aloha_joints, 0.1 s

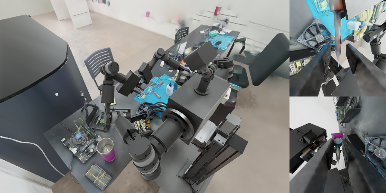R joints 158 -100 64 51 90 -83 -142, 428 9 212, -21 93 -29, -7 -31 -95, 15. L joints -151 -103 123 -74 -72 109 -54, 370 41 217, -32 -58 -75, -16 -75 64, 29. Camera -127 517 905, 47 -49 -73, -72 -69 0
[-2.642, -1.802, 2.145, -1.298, -1.248, 1.895, -0.935, 0.33, 2.755, -1.743, 1.125, 0.896, 1.568, -1.456, -2.484, 0.18]

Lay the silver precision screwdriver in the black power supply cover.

[-2.622, -1.802, 2.162, -1.317, -1.245, 1.882, -0.942, 0.00, 2.755, -1.743, 1.125, 0.896, 1.569, -1.456, -2.484, 0.00]
